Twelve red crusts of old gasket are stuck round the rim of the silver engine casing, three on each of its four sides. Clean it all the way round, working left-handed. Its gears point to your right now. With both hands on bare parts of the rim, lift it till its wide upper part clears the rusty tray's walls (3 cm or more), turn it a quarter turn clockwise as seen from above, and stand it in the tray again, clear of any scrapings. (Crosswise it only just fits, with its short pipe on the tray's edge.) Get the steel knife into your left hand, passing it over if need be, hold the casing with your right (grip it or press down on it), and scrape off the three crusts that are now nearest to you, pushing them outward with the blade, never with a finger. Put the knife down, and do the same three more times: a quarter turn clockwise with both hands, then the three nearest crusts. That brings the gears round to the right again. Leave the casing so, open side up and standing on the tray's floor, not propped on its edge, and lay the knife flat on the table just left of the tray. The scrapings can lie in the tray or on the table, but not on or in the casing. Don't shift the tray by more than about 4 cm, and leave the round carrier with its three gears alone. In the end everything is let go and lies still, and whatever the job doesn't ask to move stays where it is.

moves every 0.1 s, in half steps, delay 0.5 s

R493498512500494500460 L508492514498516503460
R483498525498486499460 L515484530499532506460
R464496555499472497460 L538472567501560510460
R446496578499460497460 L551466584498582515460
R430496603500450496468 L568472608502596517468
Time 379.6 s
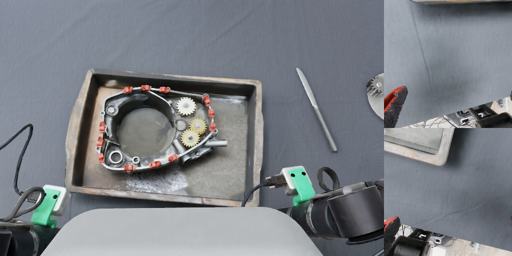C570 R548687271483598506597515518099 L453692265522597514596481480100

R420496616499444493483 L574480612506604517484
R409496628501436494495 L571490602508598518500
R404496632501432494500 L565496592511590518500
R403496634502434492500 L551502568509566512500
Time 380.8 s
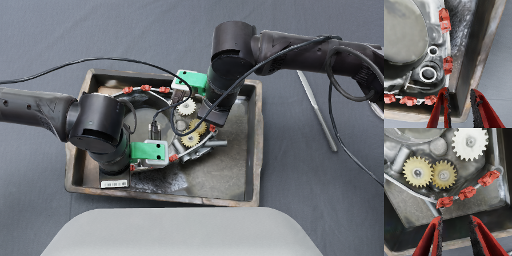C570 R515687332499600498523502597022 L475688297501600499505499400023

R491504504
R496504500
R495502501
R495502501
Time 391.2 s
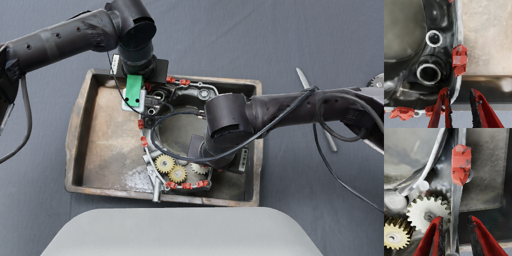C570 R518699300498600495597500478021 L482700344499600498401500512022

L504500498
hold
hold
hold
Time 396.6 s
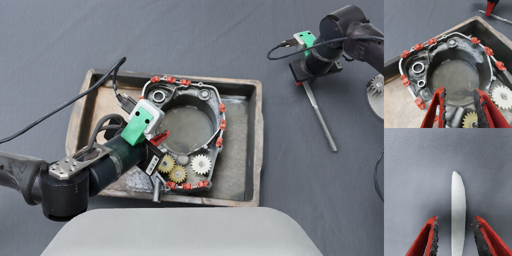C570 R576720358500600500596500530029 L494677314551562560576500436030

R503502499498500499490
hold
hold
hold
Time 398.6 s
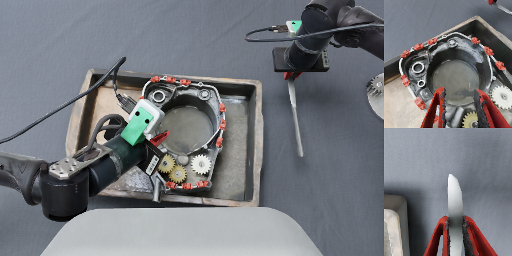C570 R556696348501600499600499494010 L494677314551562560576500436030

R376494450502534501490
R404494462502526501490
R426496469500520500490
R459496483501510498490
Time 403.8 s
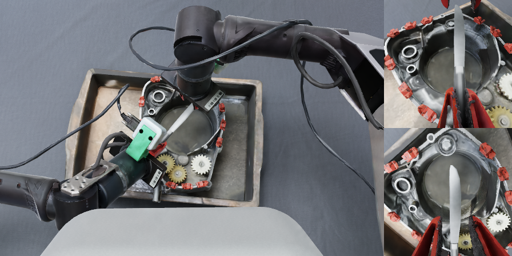C570 R506679328500600501582500442022 L496689307559562552568498427012

R515500511503426499500 L471516490495556493490
R516500512503418499500 L484516500497530494490
R517500514503412499500 L495510509
R515500513504406500500 L501504503
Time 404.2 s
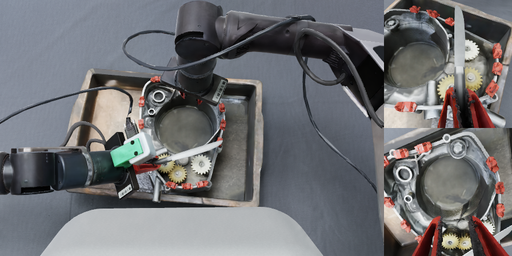C570 R507679328500600501596500472022 L489690300575565514520497402012

R515500513504402500500
R517502514503398502500
R517502514502394504500
R518500513502394504500
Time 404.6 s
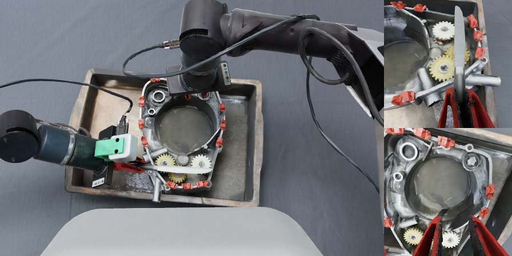C570 R509679330500600502595499533022 L485693299578562494495496400012

R521500512501394503500
R519500511501394503500
R518500513500396504500
R519500511498398503500
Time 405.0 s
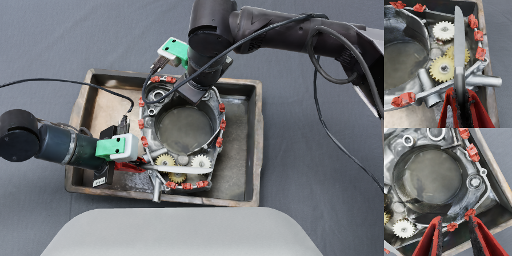C570 R512679333496600503544499590022 L485693299578562494495496400012

R518500513499402502500
R516500512497404501500
R516500509497410501500
R514498508497414501500
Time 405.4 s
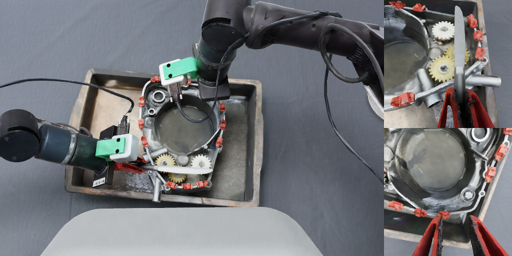C570 R515680335493600499464498593022 L485693299578562493495496400012

R510498506497420501500
R508498507497428501500
R506508506496440500500
R506516506497448498500
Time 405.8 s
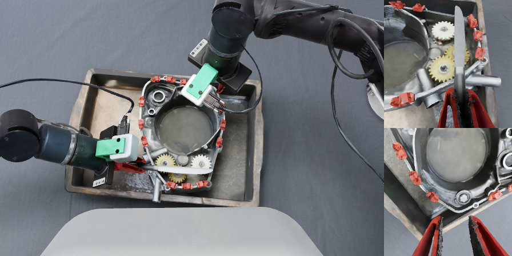C570 R519680337494600493411498546022 L485693299578562493495496400012

R503536502498458499500
R503554499498468499500
R502560497498482499500
R501552498498492499500
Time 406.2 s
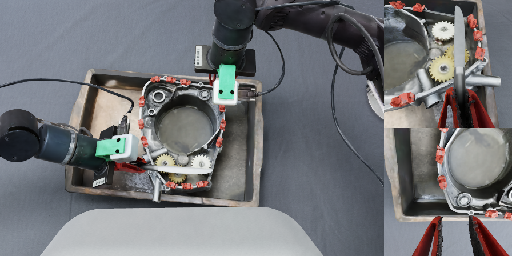C570 R521680339498599489400497494022 L485693299578562493495496400012

R498530499
R498514499
R498504499
hold
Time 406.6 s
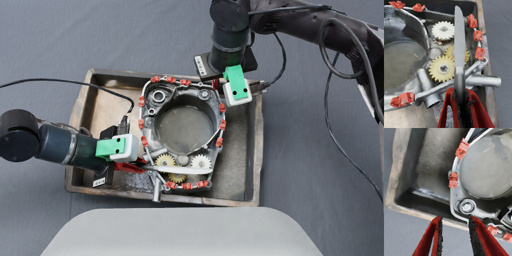C570 R522688340502599488404498470022 L485693299578562493495496400012

hold
hold
R499506502
R498510503
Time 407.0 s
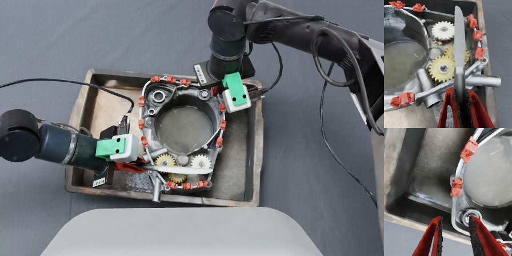C570 R522692339502599487405498469022 L485693299578562493495496400012

R497520505
R498528503
R497534501
R498536499
R499532497
R499528497
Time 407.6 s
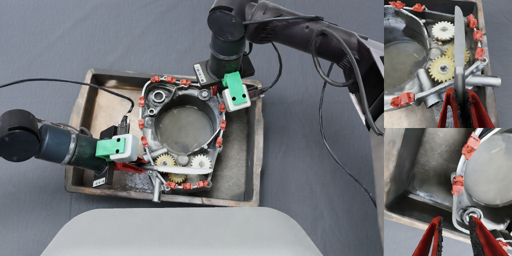C570 R522693341502599488405498469022 L485693299578562493495496400012

R501516498
R501508498
R500504500500502500478
R500502500500502500478
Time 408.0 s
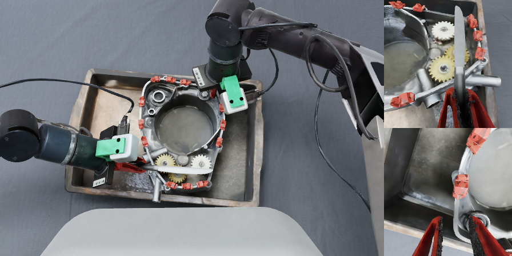C570 R522699341502599488405498469022 L485693299578562493495496400012

R501502498500502500490
hold
hold
hold
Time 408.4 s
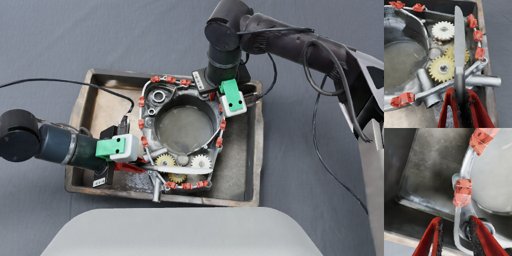C570 R522701341502599488405498469010 L485693299578562493495496400012

hold
hold
hold
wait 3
L500504500
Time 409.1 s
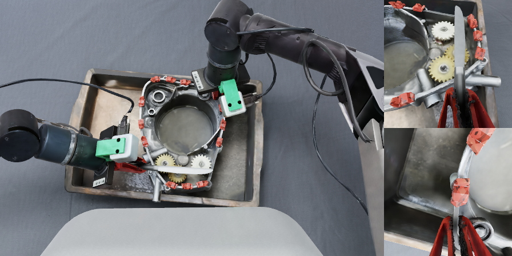C570 R521701341501599488405498470004 L485693299578562493495496400012

L501508498
L503512499
L503518499498502499490
L502518501
L502514501
L501508498
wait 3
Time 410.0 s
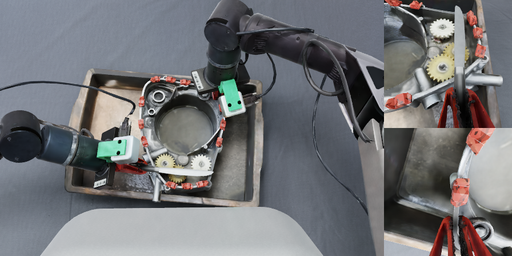C570 R521701341501599488405498470004 L486695299578562492493496400012

L500502496
L499502490
L497502482
L497502473
L495502469
L493502468
L494502467
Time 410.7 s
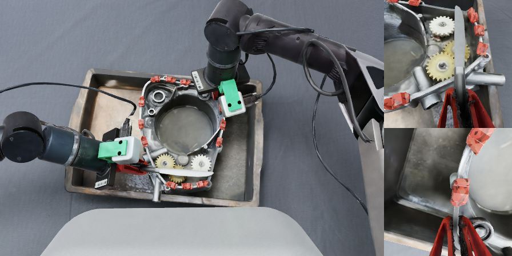C570 R521701341501599488405498470004 L486696298578562492494496400012

L496502468
L495498472
L495492485
L495476497
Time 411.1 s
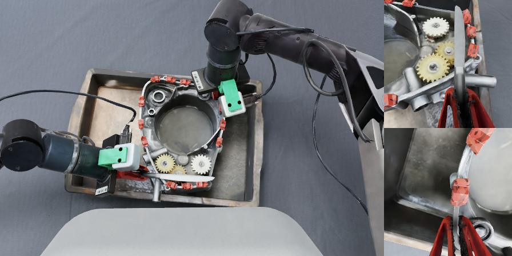C570 R521701341501599488405498470004 L486696295579561493494496400012

L496462502
L497460505
L497466505
L495482504
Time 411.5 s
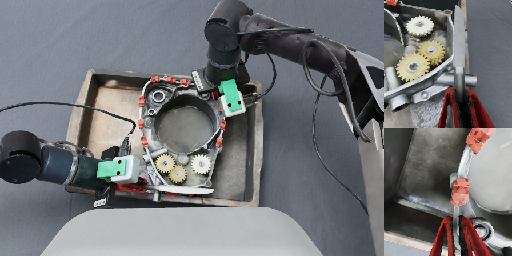C570 R521701341501599488405498470004 L486695289578561491494494400012

L496490502
L496496502
L496496502
L496496502
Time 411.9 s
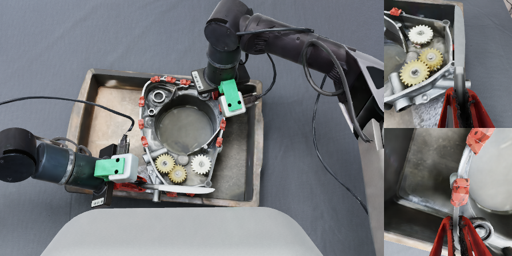C570 R521701341501599488405498470004 L486690290578561492494495400012

L496496502
L499496502
hold
hold
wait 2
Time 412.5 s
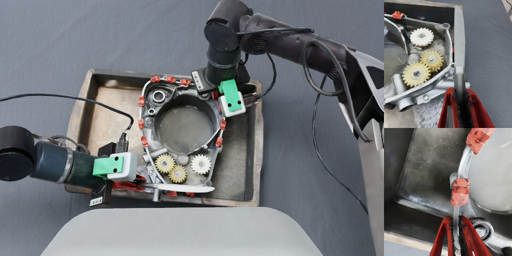C570 R521701341501599488405498470004 L486689290578562492494495400012

L483500509500492500490
L468500516502484501490
L434502531502466501490
L413500543503452499490
L382504553503438499490
L366506557503432499490
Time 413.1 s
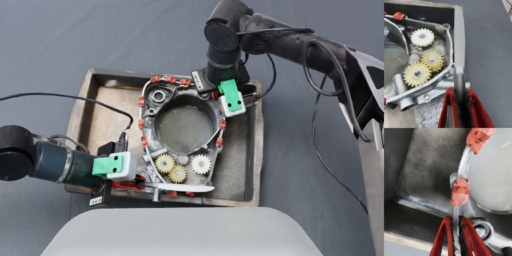C570 R521701341501599488405498470004 L485689290578562493495495400012

L355506560503428502490
L352506561502428504490
L364516553503434502490
L373528549505438503490
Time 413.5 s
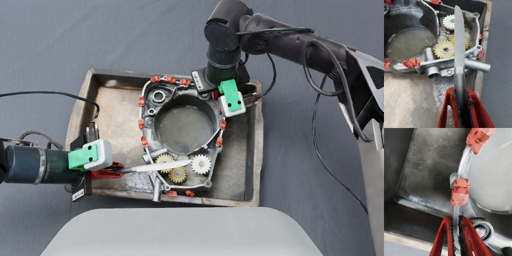C570 R521701341501599488405498470004 L470688299577562518526496403012

L395558539501450505490
L414580534500460504490
L449598517498476503490
L482606503498492503490
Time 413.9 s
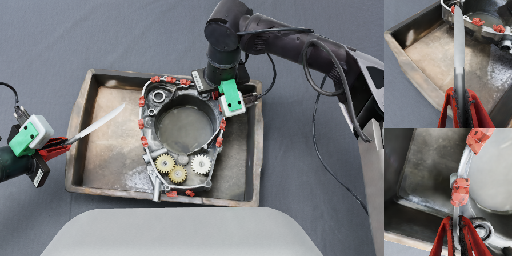C570 R521701341501599488405498470004 L443688312558561554570497429012

L503604495
L508596493
L511576493
L510558494
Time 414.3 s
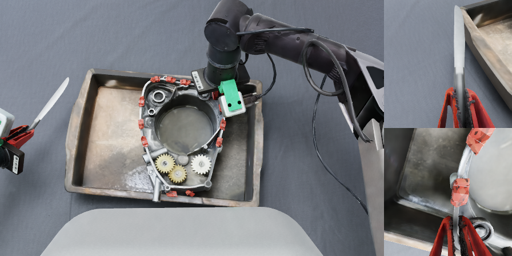C570 R521701341501599488405498470004 L425700320538560570588500452012

L507534495
L505520496
L505512496498502499520
L505508496498500499520
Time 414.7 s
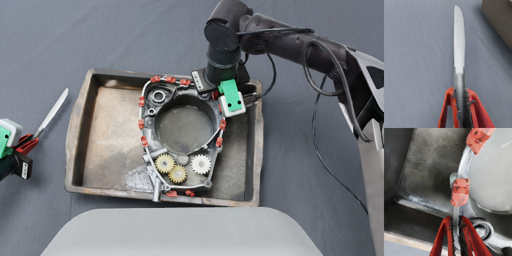C570 R521701341501599488405498470004 L424717320536561570589500454012

L505508496500500500515
L505508496
L505508496
L504506498
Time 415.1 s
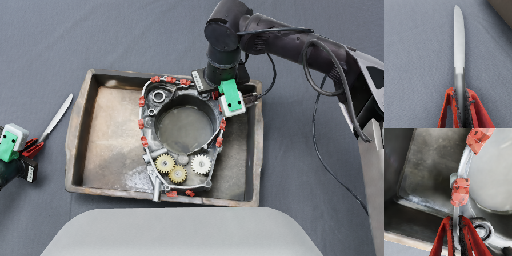C570 R521701341501599488405498470004 L425720320537562570588500453015

hold
hold
hold
hold
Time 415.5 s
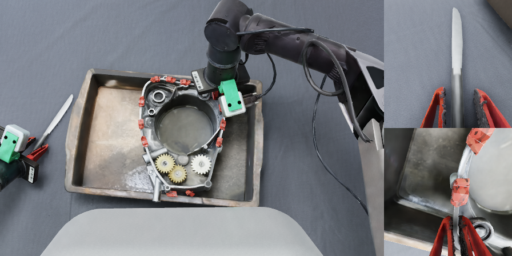C570 R521701341501599488405498470004 L425721320537561570588500453030

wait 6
L499488497
L499476497
L509444496496494500500
L518416501494490503500
L554386503483480509500
L582374498474468513500
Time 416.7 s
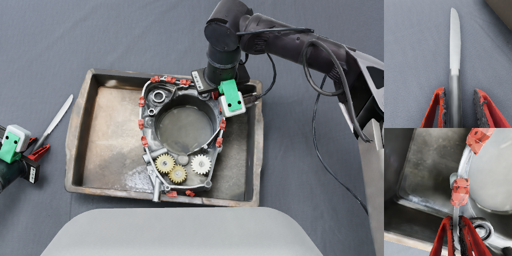C570 R521701341501599488405498470004 L426721319537562569588500453030

L628364493464462511500
L657364491458458508500
L680370495454462497500
L685382495449466485500
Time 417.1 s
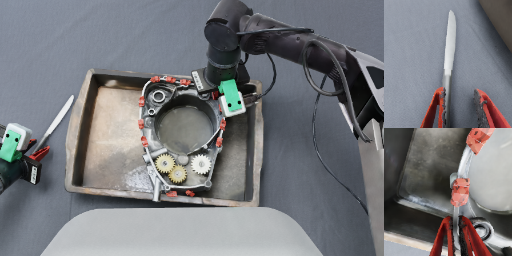C570 R521701341501599488405498470004 L429710316522574564595500467030

L662418498452460491492
L643448499456454500492
L625496491462462502495
L603524492471470502500
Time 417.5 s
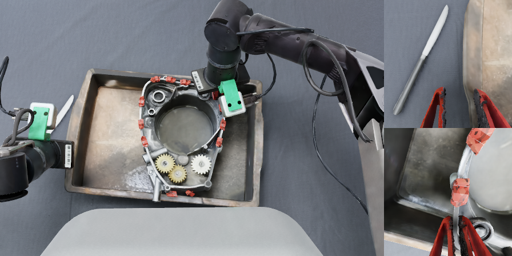C570 R521701341501599488405498470004 L456690309503595533600496502030

L560538495483480502500
L532538497491492500500
L509520500
L501506507
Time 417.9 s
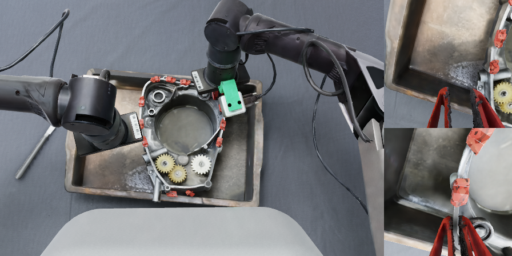C570 R521701341501599488405498470004 L479684307499600504595499531022

L497496510
L497494510
L497494510
L497494510
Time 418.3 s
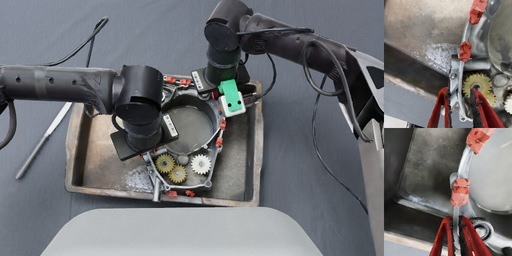C570 R521701341501599488405498470004 L487691305498600493592504540022

L497494510
L496494507
L498494503
L498496503
L498496503
hold
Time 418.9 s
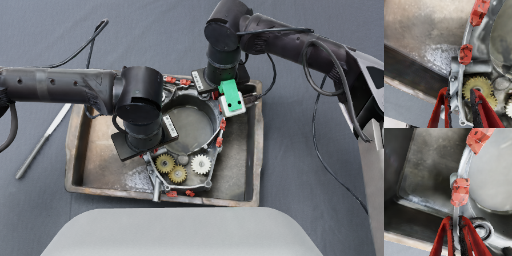C570 R521701341501599488405498470004 L487692305498600494592504540022

hold
hold
hold
L500504500
L501510503
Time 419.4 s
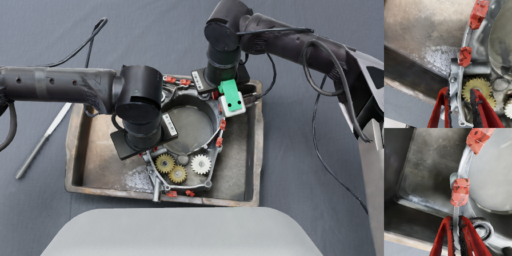C570 R521701341501599488405498470004 L487691306498600495592504540022

L501520503
L502526501
L502534497
L502534497
L501532494
L503528495
L503520495
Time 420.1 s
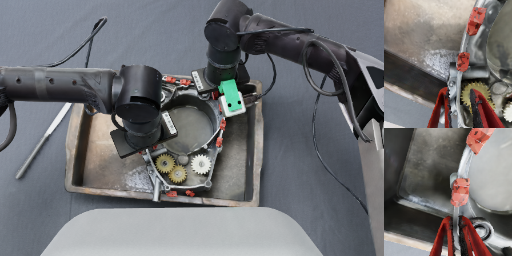C570 R521701341501599488405498470004 L487693307498600496592503540022

L503512495
L505506496500500500478
L505506496500500500478
L505504496498500499490
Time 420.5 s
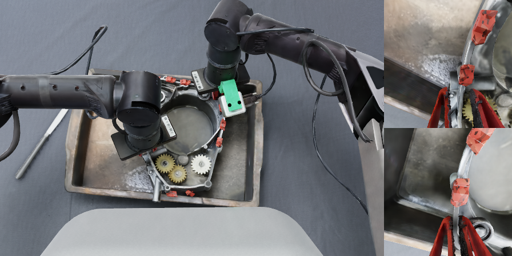C570 R521701341501599488405498470004 L486698307498600496592503540022

L502504492
L504504493
L503504495
L503504495
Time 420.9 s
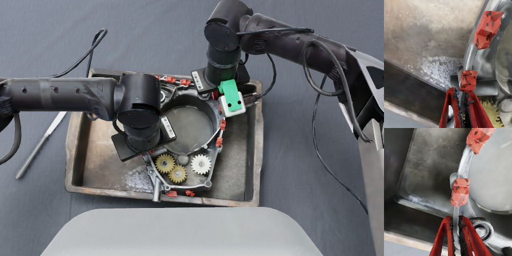C570 R521701341501599488405498470004 L487699308499600496591502540005

L503504495
L503504495
L501504494
L500504496
L500504496
L500504496
L500502496
L500502496
L500502496
L500502496
L500502496
L500502496
L500502496
L500502496
R500494500 L499496497
R499486502 L500488496
R499470502 L500472496
R499454502 L501458498
R501440505 L500440504
R502426513 L498426515506502501496
R502418520505502499496 L497422526511506501496
R504420525509504500496 L495426534513508501496
R512436511509516500496 L490442538512518500496
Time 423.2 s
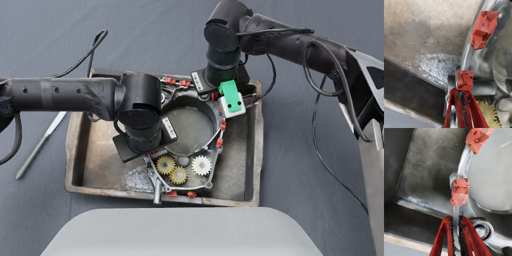C570 R521701339501599486405497469004 L487699305499600493591504542005

R522450498507528499496 L487454539510528499496
R531460486507542499496 L484464548512540500496
R537462475507552499496 L482466556512550500496
R537462464507562499496 L485464567513560498496
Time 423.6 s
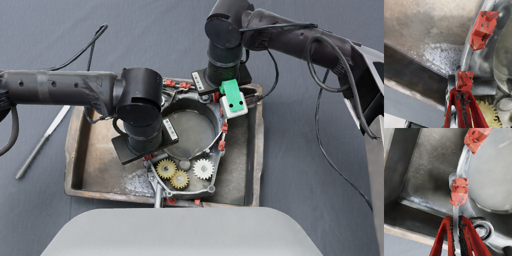C570 R521694338501599485405497470004 L487692304499600491591505540005

R536464454507566499496 L488464574511564497496
R529466445509570500496 L496464580511568497496
R523468439508572498496 L504464583513572498496
R512470438508572498496 L514462580514572496496
